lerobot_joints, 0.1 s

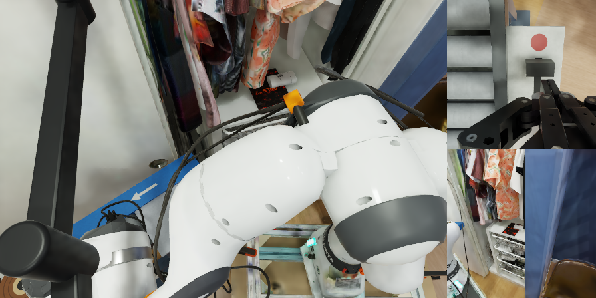R joints 83 17 18 -118 -10 132 -19, 568 108 172, -2 -1 -100, -61 80 1, 3. Camera 322 146 968, 1 -45 -89, -100 -2 0
{"j1.pos": 83.4, "j2.pos": 16.9, "j3.pos": 18.1, "j4.pos": -118.2, "j5.pos": -9.9, "j6.pos": 131.9, "j7.pos": -19.3, "grip.pos": 4}

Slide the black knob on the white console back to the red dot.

{"j1.pos": 83.0, "j2.pos": 12.9, "j3.pos": 19.1, "j4.pos": -111.7, "j5.pos": -7.2, "j6.pos": 123.2, "j7.pos": -21.4, "grip.pos": 50}
